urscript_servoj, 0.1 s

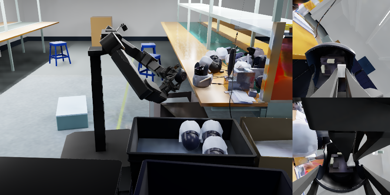R joints -36 34 80 -76 79 -52 59, 582 -134 89, 77 25 58, -58 -9 81, 69. L joints 52 -19 -86 81 110 -19 16, 583 -111 114, 46 -86 20, -55 -10 83, 12. Torso joints 121. Base. Camera 99 -2050 658, 12 93 -34, 99 -13 0
servoj([-0.6354, 0.5895, 1.3973, -1.3182, 1.3741, -0.9119, 1.0251]) # right
rq_move(80) # right
servoj([0.9079, -0.3380, -1.4955, 1.4193, 1.9274, -0.3355, 0.2837]) # left
rq_move(225) # left
set_torso([0.121])
set_base([0.000, 0.000, 0.0000])

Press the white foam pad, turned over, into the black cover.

servoj([-0.6350, 0.5876, 1.4032, -1.3090, 1.3694, -0.9304, 1.0139]) # right
rq_move(110) # right
servoj([0.9092, -0.3296, -1.4946, 1.4105, 1.9301, -0.3351, 0.2817]) # left
rq_move(243) # left
set_base([0.000, 0.000, -0.0003])
